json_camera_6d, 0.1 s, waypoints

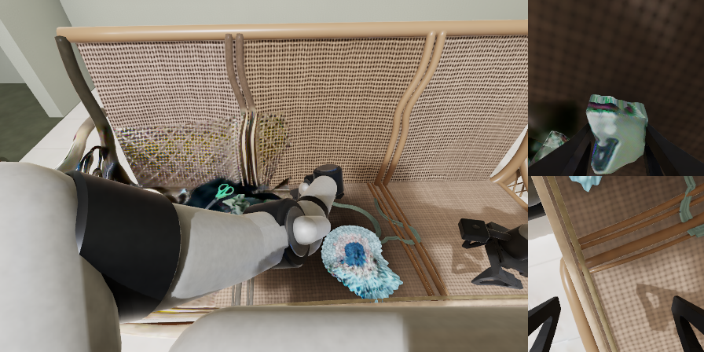R 483 200 602, -28 61 74, 29 -69 67, 89. L 124 131 804, 1 69 72, 36 67 -65, 38. Base. Camera 687, -1 -70 -71
{"right": {"position": [0.483, 0.200, 0.602], "rotation": [-0.916, -0.400, -0.020, 0.286, -0.687, 0.668], "gripper": 0.089}, "left": {"position": [0.124, 0.131, 0.804], "rotation": [0.932, -0.264, 0.248, 0.362, 0.670, -0.648], "gripper": 0.038}, "base": [0.000, 0.000, 0.000]}

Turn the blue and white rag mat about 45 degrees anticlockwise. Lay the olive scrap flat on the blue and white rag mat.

{"right": {"position": [0.482, 0.200, 0.602], "rotation": [-0.917, -0.397, -0.016, 0.285, -0.686, 0.669], "gripper": 0.089}, "left": {"position": [0.123, 0.131, 0.806], "rotation": [0.931, -0.264, 0.251, 0.364, 0.662, -0.655], "gripper": 0.030}, "base": [0.000, 0.000, 0.001]}
